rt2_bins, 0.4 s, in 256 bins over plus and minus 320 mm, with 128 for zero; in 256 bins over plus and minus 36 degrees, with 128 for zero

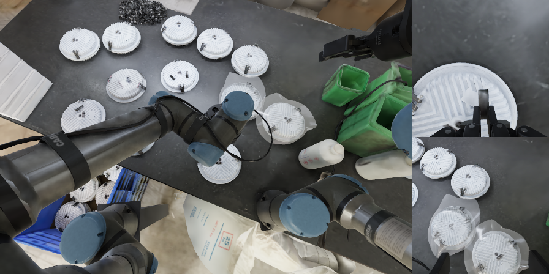R 370 -367 424, 48 0 -88, -2 -100 -1, 88. L 266 -115 79, 0 0 -100, 49 -87 0, 10. Camera 74 -5 760, 32 -6 -95, -8 -100 4

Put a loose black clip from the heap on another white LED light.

0 128 128 128 128 128 128 0 110 122 127 128 129 88 255
